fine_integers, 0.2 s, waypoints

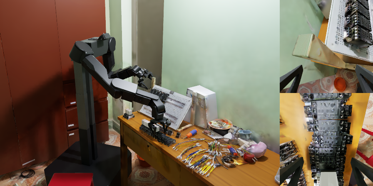R 581 -246 38, 9 -7 -99, -58 -82 1, 88. L 373 216 205, 78 -3 -62, -35 -85 -39, 99. Camera 970 -1741 874, -31 89 -34, 94 33 0
58130,-24646,3784,29470,-9373,1647,8846,37340,21595,20474,-25492,7426,-12424,9868

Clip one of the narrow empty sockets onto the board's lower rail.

57655,-24522,2696,29525,-9381,1425,8809,37340,21595,20474,-25492,7426,-12424,9868
